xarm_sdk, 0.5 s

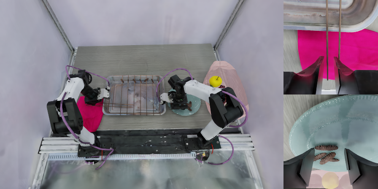R 244 -226 31, 0 -1 -100, 100 1 0, 60. L 270 319 71, -3 -28 -96, -100 0 3, 17. Camera -154 37 941, 47 -1 -88, -5 -100 -1
right.set_servo_cartesian([244.0, -226.2, 31.5, 179.8, 0.5, 90.7])
right.set_gripper_position(591)
left.set_servo_cartesian([270.3, 318.7, 71.5, 178.4, -16.1, -89.5])
left.set_gripper_position(171)

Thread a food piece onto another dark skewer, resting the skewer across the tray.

right.set_servo_cartesian([239.1, -227.7, 24.1, 180.3, 0.7, 90.1])
right.set_gripper_position(592)
left.set_servo_cartesian([274.1, 320.8, 69.8, 179.3, -15.8, -90.3])
left.set_gripper_position(173)
